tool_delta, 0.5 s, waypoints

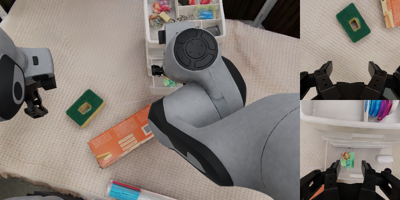R 71 684 326, 0 94 33, 99 -3 10, 42. L -293 692 250, 0 100 0, 26 0 -96, 71. Camera 843, 0 94 33, 100 0 0

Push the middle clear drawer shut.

R433523486502486504505 L500500500500500500499
